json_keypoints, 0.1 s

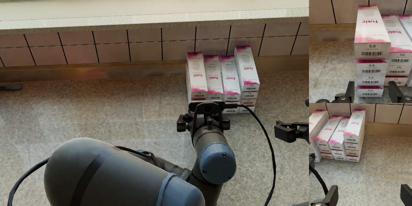R 549 -325 164, 76 12 -64, 15 -99 0, 88. L 670 -111 58, 87 1 -50, 1 -100 0, 52. Camera 5 -3 897, 65 2 -76, -2 -100 -4
{"right": {"points": [458.1, -339.6, 240.7, 540.9, -272.0, 164.0, 557.5, -378.4, 163.7]}, "left": {"points": [565.8, -111.6, 117.5, 670.0, -146.9, 57.5, 669.6, -74.6, 57.8]}}

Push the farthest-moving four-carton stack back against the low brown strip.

{"right": {"points": [458.1, -339.8, 240.8, 540.9, -272.1, 164.2, 557.6, -378.4, 164.0]}, "left": {"points": [566.5, -110.6, 90.6, 666.4, -133.4, 24.1, 666.3, -87.6, 24.0]}}
